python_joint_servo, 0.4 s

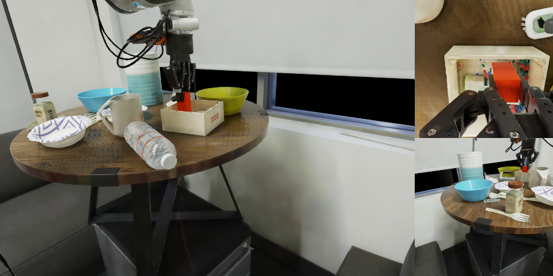R joints -17 17 9 -96 -4 111 72, 623 -109 84, -1 1 -100, 98 20 -1, 29. Camera 93 -595 238, 74 56 -37, 59 -81 -5
arm.servo_j([-0.301, 0.304, 0.149, -1.684, -0.073, 1.930, 1.250])
arm.gripper.move(0.029)

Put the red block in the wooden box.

arm.servo_j([-0.300, 0.309, 0.147, -1.732, -0.076, 1.998, 1.253])
arm.gripper.move(0.000)
